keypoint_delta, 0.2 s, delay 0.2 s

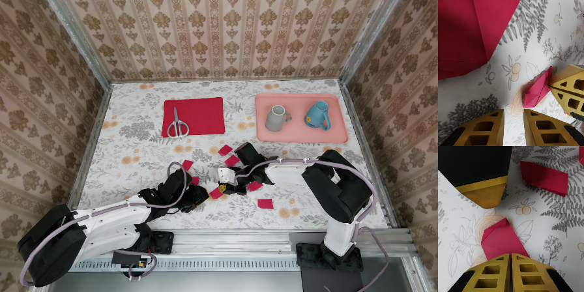R -10 835 296, -73 67 -14, -17 2 99, 0. L -75 831 262, 59 76 27, 69 -65 33, 14. Camera 851, -2 87 50, 100 2 0

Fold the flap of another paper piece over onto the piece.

R501506499499500501499500501 L508499504505493506500500503
